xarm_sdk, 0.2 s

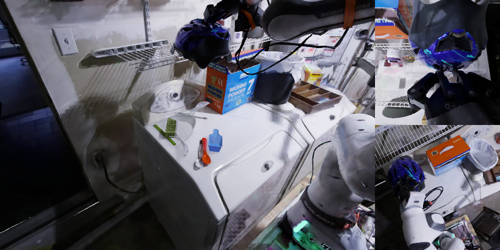R 550 34 486, 86 1 -50, -2 100 -3, 29. Camera -3 529 558, 65 -49 -58, -59 -81 1
arm.set_servo_cartesian([550.5, 33.9, 485.6, -177.1, 59.6, -176.1])
arm.set_gripper_position(279)

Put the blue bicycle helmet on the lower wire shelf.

arm.set_servo_cartesian([553.6, 37.6, 498.0, -179.6, 61.5, -176.2])
arm.set_gripper_position(0)
